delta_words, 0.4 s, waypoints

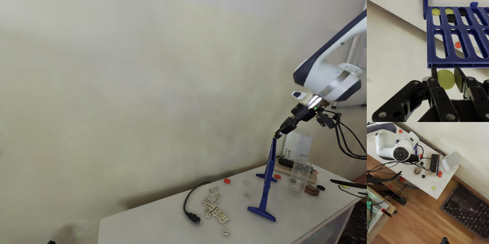R 453 266 650, -44 85 27, -53 -1 -85, 31. Camera 539, 0 30 95, 100 -1 0

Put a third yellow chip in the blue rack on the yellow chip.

R left 1 down 9 away 1 tipaway 0 close 31
